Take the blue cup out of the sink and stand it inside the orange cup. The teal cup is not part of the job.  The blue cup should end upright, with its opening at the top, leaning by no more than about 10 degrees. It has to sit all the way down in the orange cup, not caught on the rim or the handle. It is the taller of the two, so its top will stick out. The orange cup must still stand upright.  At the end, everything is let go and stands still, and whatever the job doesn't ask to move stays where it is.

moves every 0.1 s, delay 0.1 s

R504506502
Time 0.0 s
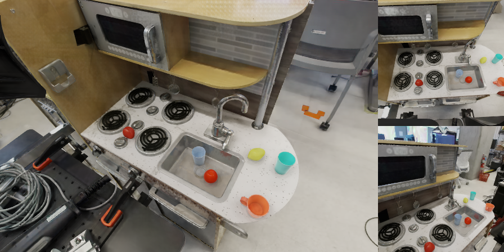C549 R434548311543565562582500443074

R509512503
R518530507499502501500
R527551507496503503500
R533576507492504506500
R535589507490503508500
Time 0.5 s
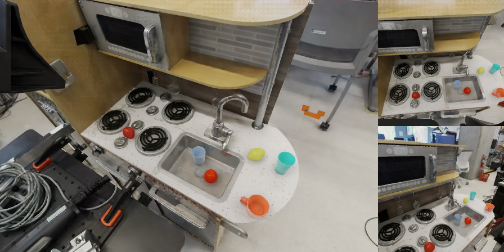C549 R446556318549559564580499440074

R535590508491503508500
R534588507492503507500
R533587507492503507500
R531588506492503508500
R531588505492503508500
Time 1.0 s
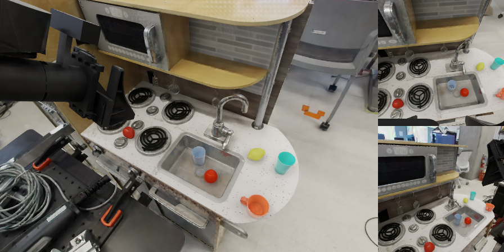C549 R463585325550564559577499436074

R531585507493504507500
R533578510495504505500
R536572514497504503500
R536570514497505503500
R535572512497505504500
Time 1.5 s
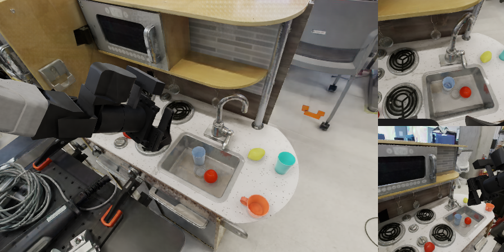C549 R476611332550567555574499433074

R531571511497505504500
R527568509497505504500
R522560507497505503500
R519554505497506503500
R516546502498506503500
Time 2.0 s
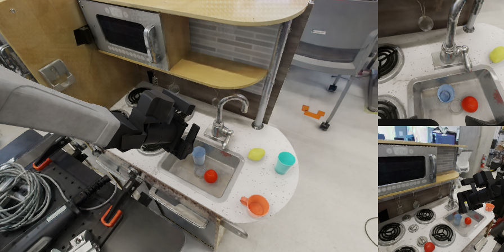C549 R487633340550569553573499432074

R512542500498506503500
R507536496498505504500
R503533493497505504500
R500527491497504504500
R498524489497504504500
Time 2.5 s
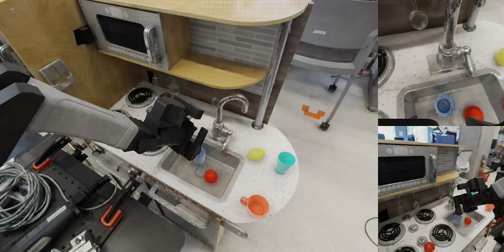C549 R492639344552568552572499430074

R497523488497504504500
R496523488497504504500
R496523488497504504500
R496523488497504504500
R496520489498503504500
R498513492498502503500
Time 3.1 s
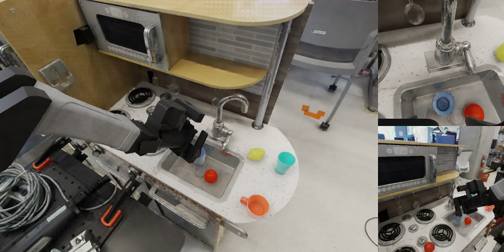C549 R491644341551570549570499428074

R499505495
hold
hold
hold
R504501505
R509502508
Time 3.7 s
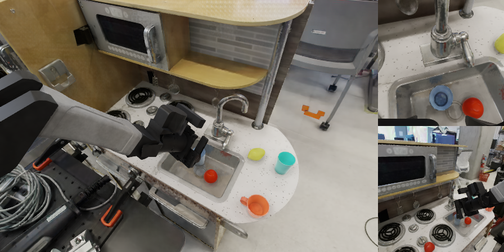C549 R492645341551571548569499428074

R516510514
R519519517
R515526513
R509528507
R504522503
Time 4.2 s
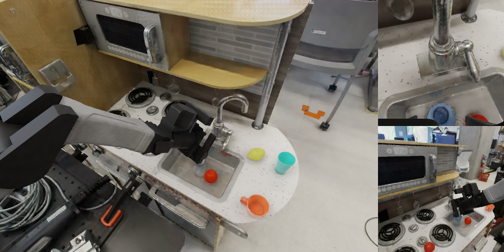C549 R498654346551571548569499428074

R503514502
R503505502
R503500502
R502499501
R501500501
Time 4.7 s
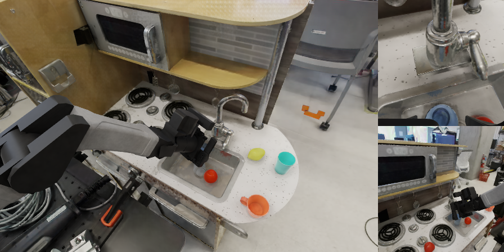C549 R498656347551571548569499428074

R501500500
R501500500501500500462
R501500500500500500462
R501500500500500500477
R501500500500499500492
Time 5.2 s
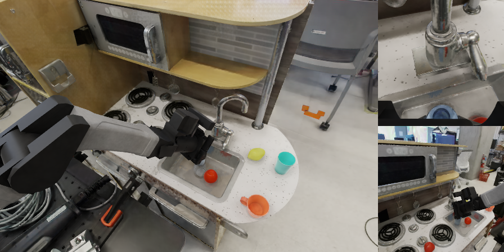C549 R498656347551571548569499427045

R500501500500499500492
R499501500500499500492
hold
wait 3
R506475506502500497490
R512450512505500495490
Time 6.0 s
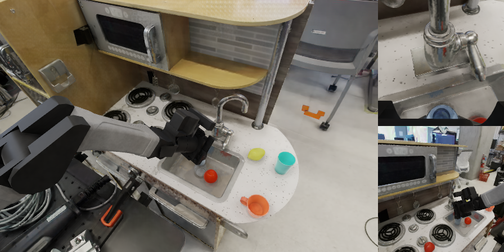C549 R499656346551571548569499427045

R511435511505500495490
R510420510505500495490
R510409506504503495490
R508408499503506496490
R511420483502509498490
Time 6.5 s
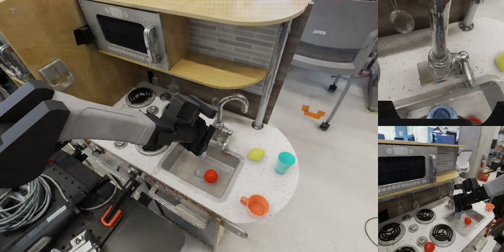C549 R500635347553570548568499427044

R515433469501513500490
R524449452500515500490
R531458440500516500490
R534466434501516500490
R535469434501515499490
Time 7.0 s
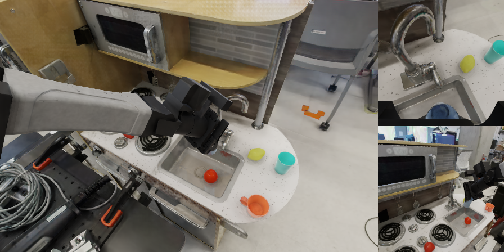C549 R511624326558573536554499416044

R534473438502514498490
R532477442502512497490
R527482450502510497490
R525485456502509497490
R520489467501507497490
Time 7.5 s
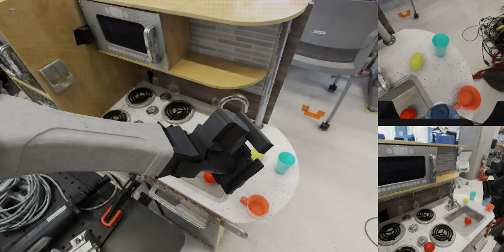C549 R524624302564573525538499408044

R516493474501505498490
R512495484501503498490
R509497491
R507497497
R504497501
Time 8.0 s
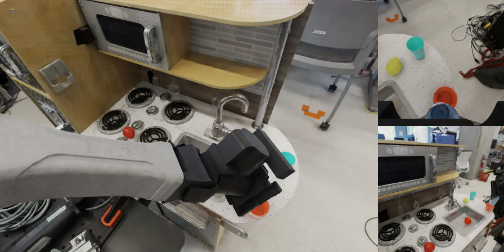C549 R528624295566572523533499406044

R503497503
R503496503
R503496503
R503497503
R502497502
R501498501
hold
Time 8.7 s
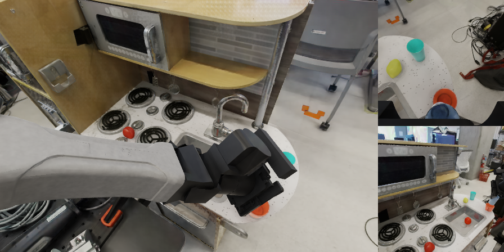C549 R528623295566571524534499406044

hold
R505500500
R509501499
R515509497
R517518494
R511527492
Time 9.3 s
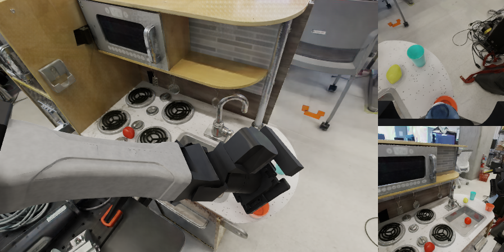C549 R534624296568569525535500406044

R503531493
R498527496
R499520499
R501514500
R502512501
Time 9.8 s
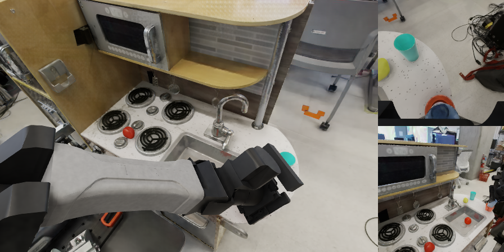C549 R534635294566571524534499406044

R501511500
R499511500
R499507500
R499503500
R500501500
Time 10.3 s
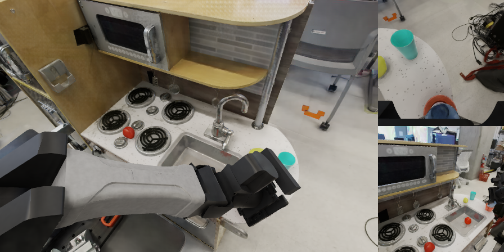C549 R534638294566571524534499406044

hold
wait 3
R500501500500501500531
R500501500500501500531
R500501500500501500521
hold
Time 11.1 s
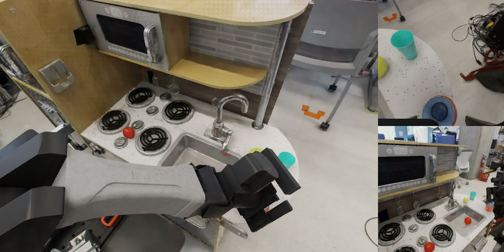C549 R535638294566571524534499406075

hold
hold
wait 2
R504472502501500496500
R508444504503500492500
R495441499502500495500
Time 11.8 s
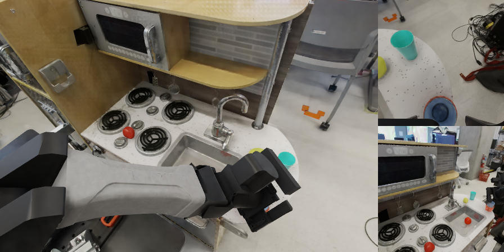C549 R535637294567571524534499406073

R483439494501500497500
R476448492501500498500
R471463490500500500500
R473478491
R477485492
